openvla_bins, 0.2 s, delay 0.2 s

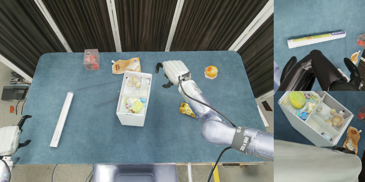R 100 -51 627, -48 36 80, -42 -89 16, 55, tips -24 96 117, -43 142 131, -36 79 73, -54 75 74, -70 76 61. L -468 168 651, 24 -2 97, 8 -100 -4, 98, tips 25 77 129, 39 163 131, 40 84 70, 54 79 61, 67 79 52. Camera 854, 0 -40 -91

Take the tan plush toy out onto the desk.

109 126 130 125 126 127 133 128 128 128 128 128 128 128 128 128 128 128 128 128 128 128 128 128 128 128 128 128 255 128 128 128 128 128 128 128 128 128 128 128 128 128 128 128
